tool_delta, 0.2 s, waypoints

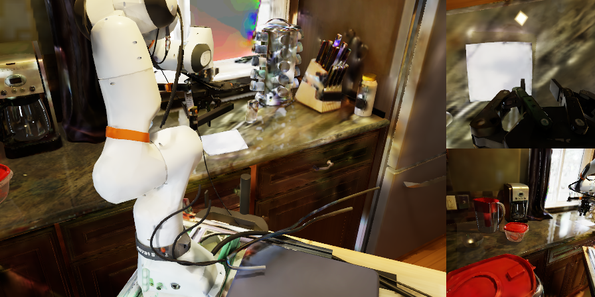R -78 611 1258, -1 100 -2, -94 -1 -34, 45. Camera 708, 0 49 87, 100 0 0

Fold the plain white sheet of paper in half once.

R489489509500498501499
